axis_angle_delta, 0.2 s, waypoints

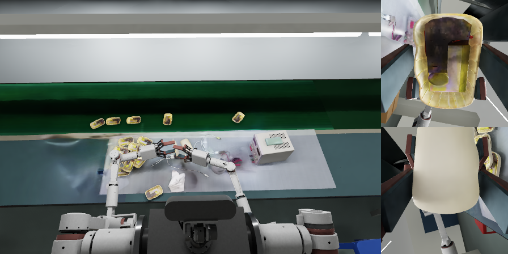R 504 84 191, 39 90 -17, -25 -7 -97, 58. L 536 91 182, 23 -97 0, 25 6 97, 61. Camera -82 35 1338, 54 -3 -84, -3 -100 2

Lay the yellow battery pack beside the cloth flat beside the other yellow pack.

right position: 0.0 0.0 0.0; rotation: -0.24 -0.89 -0.38 0.1; gripper: 4.0
left position: 0.0 -0.1 0.1; gripper: 7.3
